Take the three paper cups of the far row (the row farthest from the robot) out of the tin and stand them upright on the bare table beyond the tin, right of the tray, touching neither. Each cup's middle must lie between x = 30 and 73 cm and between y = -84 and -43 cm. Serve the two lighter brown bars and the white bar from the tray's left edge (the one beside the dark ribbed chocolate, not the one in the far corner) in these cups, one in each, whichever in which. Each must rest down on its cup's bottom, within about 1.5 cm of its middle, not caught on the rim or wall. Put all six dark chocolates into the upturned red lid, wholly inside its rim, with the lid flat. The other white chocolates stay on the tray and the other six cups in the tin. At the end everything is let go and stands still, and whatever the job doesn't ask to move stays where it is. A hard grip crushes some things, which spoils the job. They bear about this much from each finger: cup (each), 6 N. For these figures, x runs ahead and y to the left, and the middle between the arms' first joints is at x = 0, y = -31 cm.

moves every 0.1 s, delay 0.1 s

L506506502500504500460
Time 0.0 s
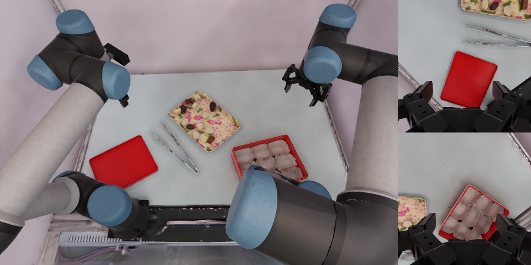C560 R576665378499600497573499431085 L422661379502600501576499436085

L511512503500509500460
L527528508500515500460
L541543512500520501490
L555558516500525501460
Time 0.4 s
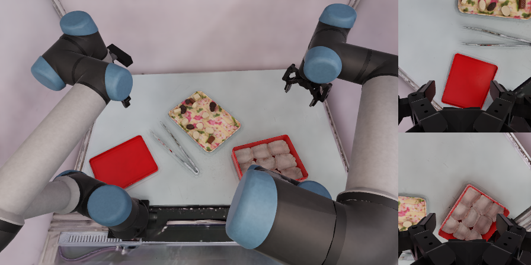C560 R576665378499600497573499431085 L427666381502600501569499428057

L565569519499528501471
L571576520499530501485
L574580521499532502490
L576582521499532502493
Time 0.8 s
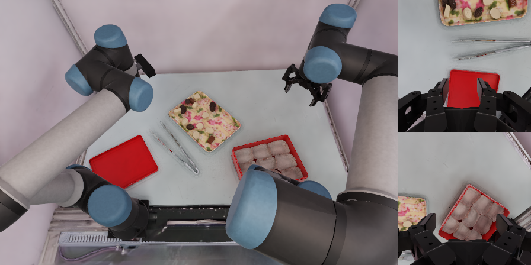C560 R576665378499600497573499431085 L441680386502600501553499415036

L577583521500532502500
L577583521500531502500
L577583520500529501500
L574580519500525501500
